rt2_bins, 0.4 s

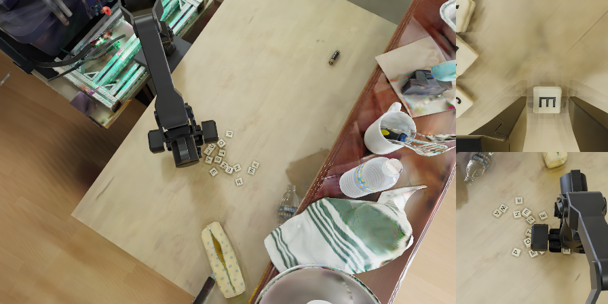R 241 -230 19, 0 0 -100, -76 -65 0, 27. Camera 470 -387 905, -12 21 -97, 86 51 1

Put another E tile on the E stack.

0 128 129 125 128 127 128 219
